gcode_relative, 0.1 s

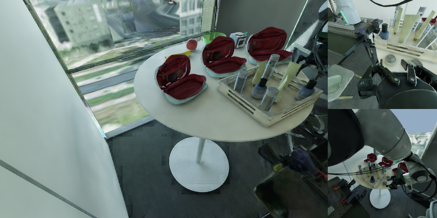R 446 -295 31, -29 78 -56, 94 35 0, 69. Camera 146 562 500, 67 -26 -70, -43 -90 -8

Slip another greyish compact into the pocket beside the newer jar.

G91 G1 X-0.4 Y1.3 Z-1.1 A0.0 B0.0 C0.0 S68.0
